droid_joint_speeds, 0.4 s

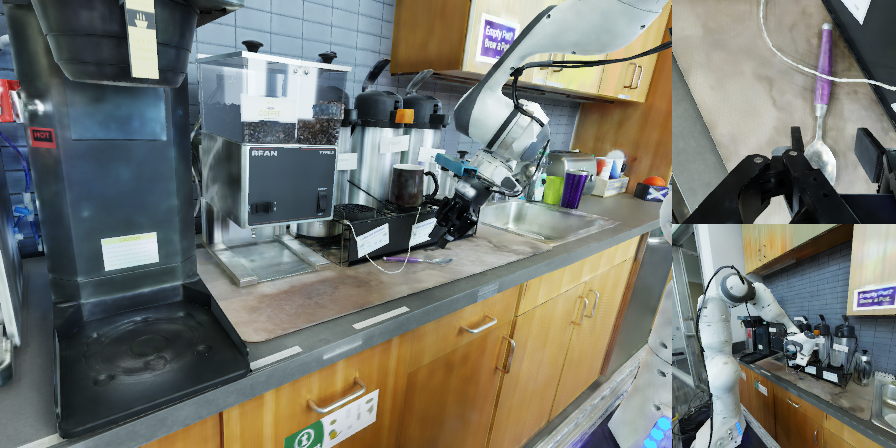R joints -10 0 -9 -143 49 143 59, 482 -96 67, 29 37 -88, 87 -49 7, 43. Camera -32 623 345, 75 -60 -29, -61 -79 6

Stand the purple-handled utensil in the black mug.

[-0.01, 0.07, 0.00, 0.01, 0.15, 0.00, 0.04, 0.51]
